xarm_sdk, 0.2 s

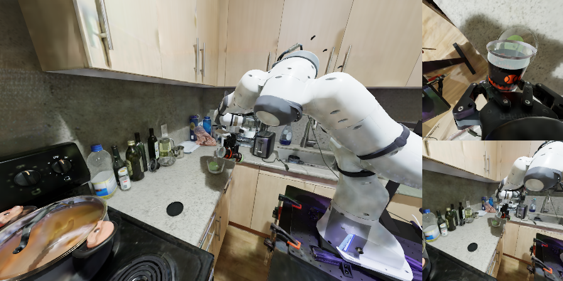R 559 -219 120, 2 8 -100, 87 -50 -2, 74. Camera 214 563 523, 50 -80 -33, -84 -54 2
arm.set_servo_cartesian([559.3, -218.8, 120.3, -178.7, -4.8, 59.8])
arm.set_gripper_position(714)

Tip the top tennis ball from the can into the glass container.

arm.set_servo_cartesian([540.2, -182.3, 131.0, -179.4, -10.6, 60.4])
arm.set_gripper_position(328)
